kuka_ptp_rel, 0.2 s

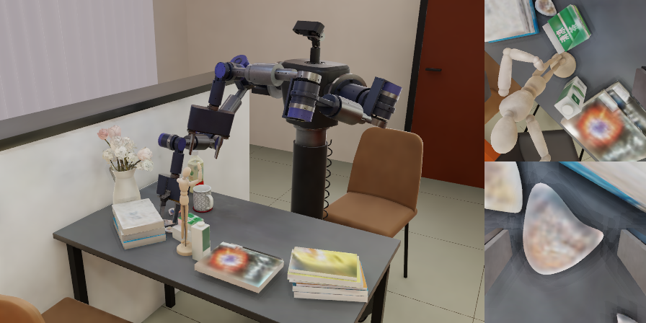R joints 144 -92 -101 -52 8 88 6, 634 -93 29, 28 10 -95, 34 -94 0, 68. L joints -22 71 11 -83 -100 79 30, 557 87 346, 22 -9 -97, -92 32 -24, 90. Camera 1327 1480 891, -53 -78 -34, -83 56 0

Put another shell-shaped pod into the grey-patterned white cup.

R: PTP_REL {A1 0.29, A2 -0.01, A3 -0.02, A4 1.40, A5 0.06, A6 -1.08, A7 -0.15}
R: GRIP(67.6)
L: GRIP(90.0)
